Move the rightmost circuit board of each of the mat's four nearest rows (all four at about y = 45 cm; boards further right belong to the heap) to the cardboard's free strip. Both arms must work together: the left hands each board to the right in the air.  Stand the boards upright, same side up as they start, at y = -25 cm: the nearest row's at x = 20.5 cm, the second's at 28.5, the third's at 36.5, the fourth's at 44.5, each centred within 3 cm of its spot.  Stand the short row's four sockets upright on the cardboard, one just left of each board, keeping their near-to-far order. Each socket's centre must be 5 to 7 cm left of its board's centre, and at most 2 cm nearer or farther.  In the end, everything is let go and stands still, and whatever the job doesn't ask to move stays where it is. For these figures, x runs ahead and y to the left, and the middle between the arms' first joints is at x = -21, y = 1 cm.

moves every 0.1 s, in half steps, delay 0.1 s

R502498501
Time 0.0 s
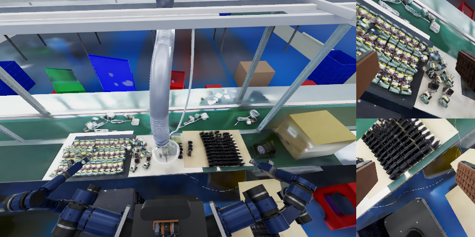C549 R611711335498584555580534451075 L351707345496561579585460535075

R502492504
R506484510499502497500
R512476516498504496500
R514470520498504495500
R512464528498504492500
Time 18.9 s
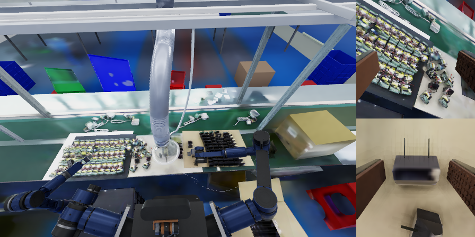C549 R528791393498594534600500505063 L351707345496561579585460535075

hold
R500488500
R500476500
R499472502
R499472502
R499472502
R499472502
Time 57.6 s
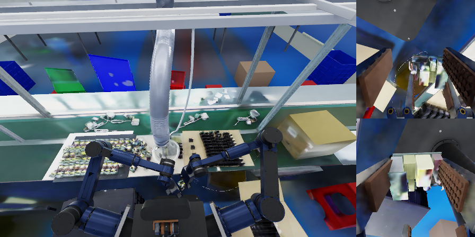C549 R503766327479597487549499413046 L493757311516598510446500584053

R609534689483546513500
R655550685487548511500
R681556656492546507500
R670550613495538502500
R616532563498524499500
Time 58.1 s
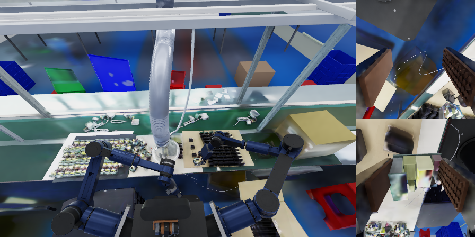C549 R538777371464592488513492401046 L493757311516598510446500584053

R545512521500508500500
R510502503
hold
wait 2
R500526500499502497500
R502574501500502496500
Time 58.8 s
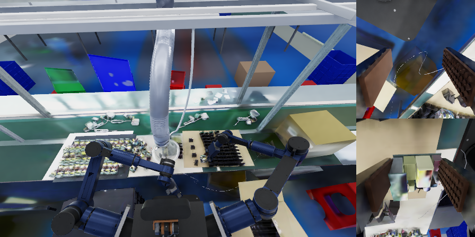C549 R548781376463592490506491401046 L493757311516598510446500584053

R502582497
R501542494
R499508497
hold
hold
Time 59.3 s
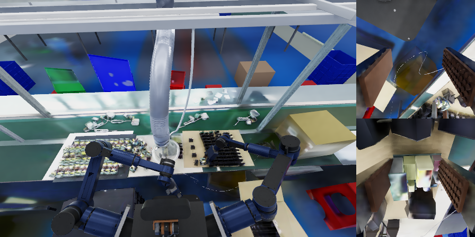C549 R548792376465593490505491401046 L493757311516598510446500584053

hold
R500500500500498500515
R502500501500498500515
R500500500500500500512
hold
hold
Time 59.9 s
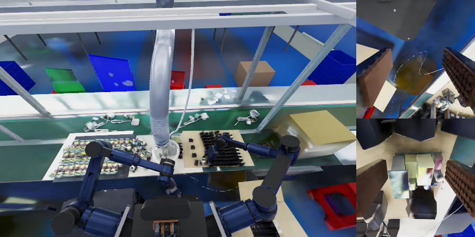C549 R548792376465593490506492401059 L493757311516598510446500584053

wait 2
R504488500
R508478502
R510474506
R511474504
R510474503
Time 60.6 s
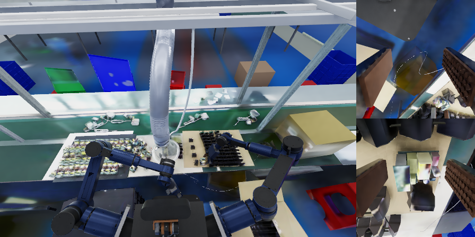C549 R550788377465593490506491401059 L493757311516598510446500584053

R509474505
R510474503
R508478502
R503488502
hold
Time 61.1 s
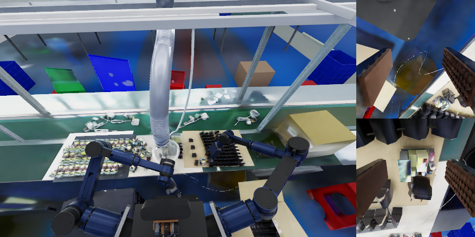C549 R552782378465593490506492401059 L493757311516598510446500584053

hold
hold
R474488490500496500500
R408456459501484503500
R344422414502470504500
R322404364506460501500
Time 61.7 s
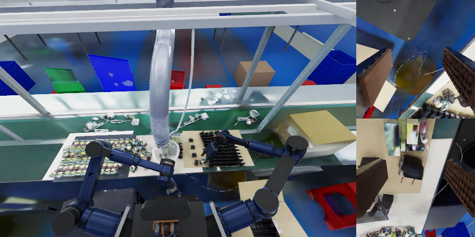C549 R539775371465593488514492401059 L493757311516598510446500584053

R343406330510454494500
R392426321515452486500
R442452338519458483500
R481476376519468483500
R499492428513480489500
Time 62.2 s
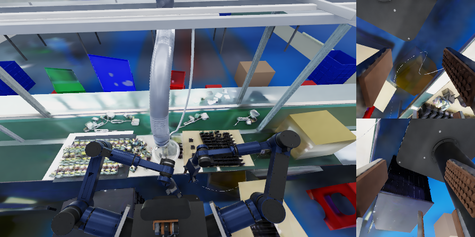C549 R509756328480597487549499413059 L493757311516598510446500584053

R500498475505492496500
hold
hold
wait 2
L496498502498496499500
L488498514498486496500
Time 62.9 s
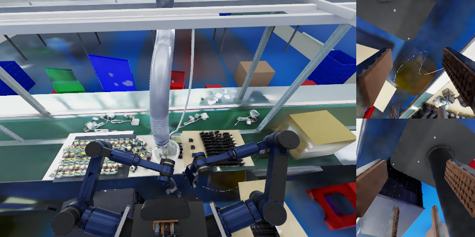C549 R510756322484598490554500416059 L493757311516598510446500584053

L476498530497474494500
L463498541494462490500
L452500548493454489500
L440502553491446488500
L432506551489440487500
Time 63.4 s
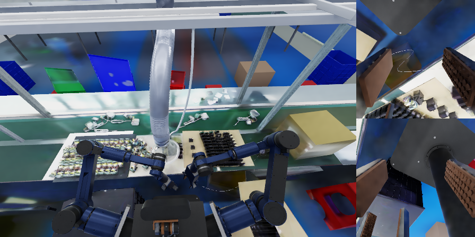C549 R510756322484598490554500416059 L483757321520597512421509561053

L424510549489438487500
L417514545489438487500
L416518538488438489500
L419520530488440489500
L424518521490444490500
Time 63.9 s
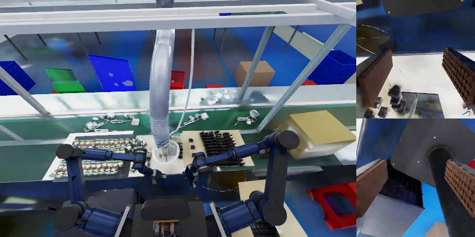C549 R510756322484598490554500416059 L462761333524596514403524504053

L430518513491450492500
L442516509494460494500
L458510506496472495500
L476506502497484498500
L491502500498494499500
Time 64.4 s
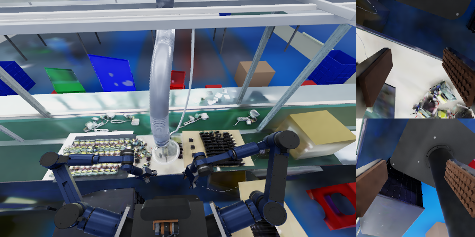C549 R510756322484598490554500416059 L447765335524595517410529466053

hold
hold
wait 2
L490504517498488499500
L460512562494460494500
L409528612489428491500
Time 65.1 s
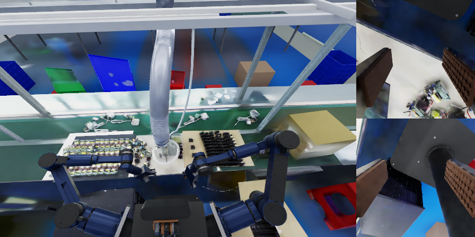C549 R510756322484598490554500416059 L444766339524595518415530457053

L346546638486402492500
L285558635488388498500
L242564611490388501500
L234560572493398505500
L265544532495418509500
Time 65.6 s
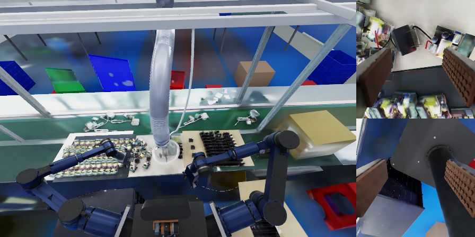C549 R510756322484598490554500416059 L393779371507597524489525404053

L351524507499452506500
L443510500501484503500
L491502500
hold
hold
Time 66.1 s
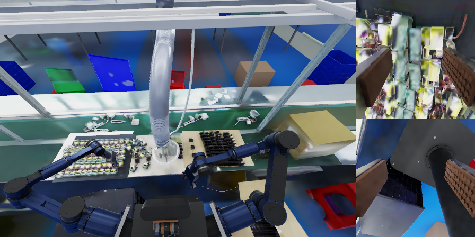C549 R510756322484598490554500416059 L366784374495597524518524405053

hold
L500504500
L501508498
L500508496
L499506497
L501506498
L501506498
L501506498
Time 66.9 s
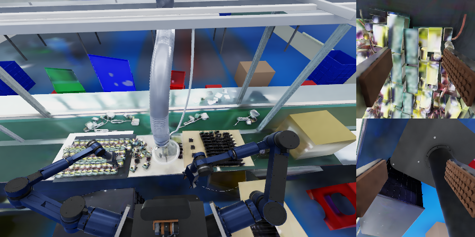C549 R510756322484598490554500416059 L366785374495597524518525405053

L501506498
L501506498
L501504498
L501504498
L501504498
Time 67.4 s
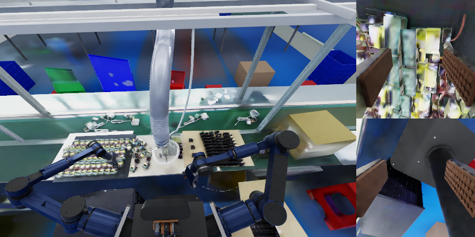C549 R510756322484598490554500416059 L367787373495597524518525405053

L501504498
L501506498
L501506498
L501504498
L501504498
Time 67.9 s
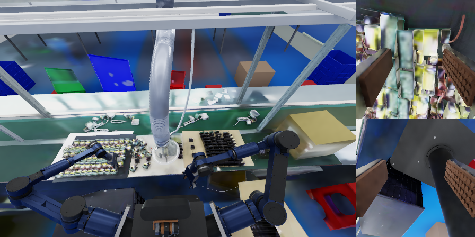C549 R510756322484598490554500416059 L367788373495597524518524405053

hold
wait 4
L500502500
L499502497
L500504496
L500506496
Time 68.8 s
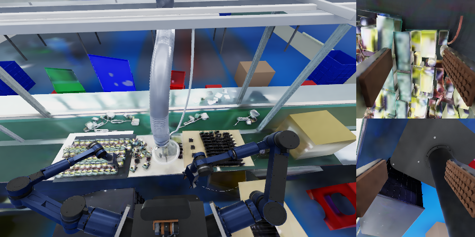C549 R510756322484598490554500416059 L367789372495597524518524405053

L500506496
L502506497
L504504493
L505502491
L505500491
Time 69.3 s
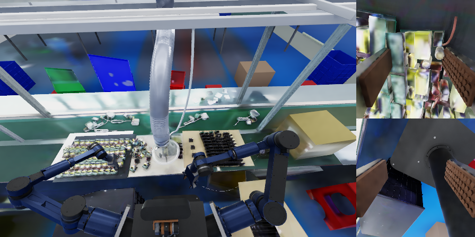C549 R510756322484598490554500416059 L368790371495597524518524405053

L508500491
L508500491
L506500490
L505500491
L505498491
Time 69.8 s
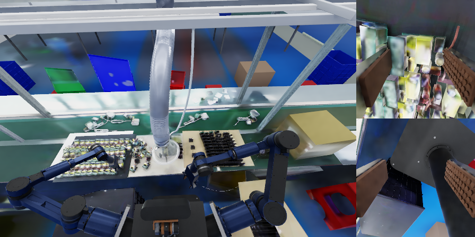C549 R510756322484598490554500416059 L370790368496597524517524405053

L505496498498500499500
L502494504496500500500
L501494507496500500500
L502494508497500498500
L506494506490500497500
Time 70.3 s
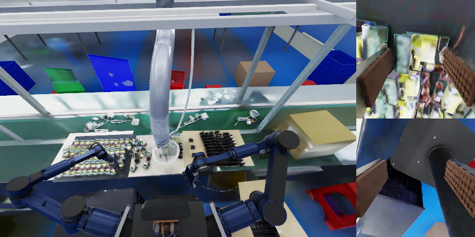C549 R510756322484598490554500416059 L370789369496598521518522404053

L508496502486500497500
L508498502494500499500
L506498501494500499500
L507498499489500499500
L508498502491500500500
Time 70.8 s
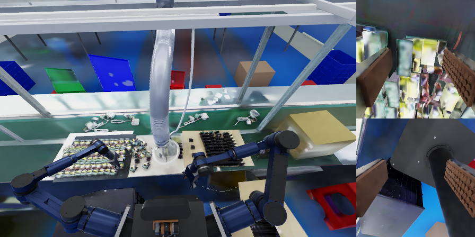C549 R510756322484598490554500416059 L372788369498599512519512403053

L505498503492502498500
L505498503492502498500
L506498501492500498500
L506498501494500499500
L504500500494500499500
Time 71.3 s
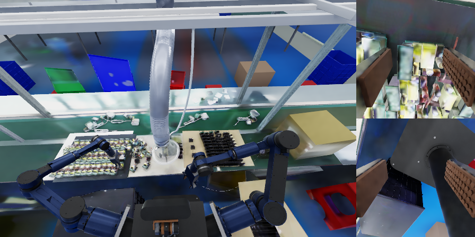C549 R510756322484598490554500416060 L373787369499600504518504402053

L504500500494500499500
L504498500494500499500
L506498501492500498500
hold
L503500502496500500500
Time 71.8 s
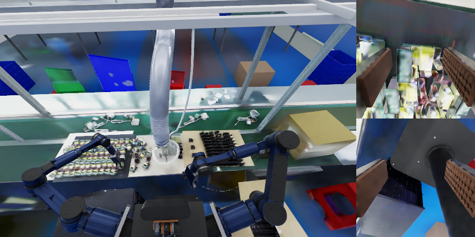C549 R510756322484598490554500416060 L374787369501600498519498402053

L504498500494500499500
L504498500494500499500
L504500500494500499500
L504500500494500499500
hold
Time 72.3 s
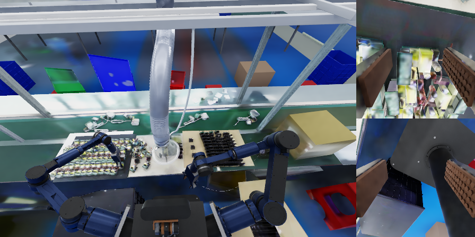C549 R510756322484598490554500416060 L375787369502600492519492402053

hold
hold
hold
L498502496500508500500
L494504494500516500500
L494506494500514500500
